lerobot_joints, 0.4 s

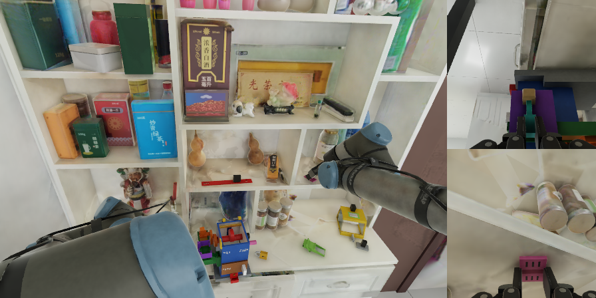R joints -85 -97 -105 -36 103 159, 639 -321 270, 47 27 -84, -49 87 0, 25. L joints -67 -88 -130 -74 47 -63, 416 143 133, 4 -71 -70, 100 8 -3, 12. Camera -95 108 817, 86 -9 -50, -8 -100 3
{"right_j1.pos": -84.8, "right_j2.pos": -96.9, "right_j3.pos": -105.4, "right_j4.pos": -35.9, "right_j5.pos": 102.7, "right_j6.pos": 159.4, "right_grip.pos": 28, "left_j1.pos": -66.8, "left_j2.pos": -88.2, "left_j3.pos": -129.7, "left_j4.pos": -73.6, "left_j5.pos": 47.3, "left_j6.pos": -63.1, "left_grip.pos": 14}

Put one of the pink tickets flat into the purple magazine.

{"right_j1.pos": -84.8, "right_j2.pos": -96.9, "right_j3.pos": -105.4, "right_j4.pos": -35.9, "right_j5.pos": 102.7, "right_j6.pos": 159.4, "right_grip.pos": 0, "left_j1.pos": -66.9, "left_j2.pos": -88.9, "left_j3.pos": -130.3, "left_j4.pos": -72.3, "left_j5.pos": 47.2, "left_j6.pos": -63.3, "left_grip.pos": 0}
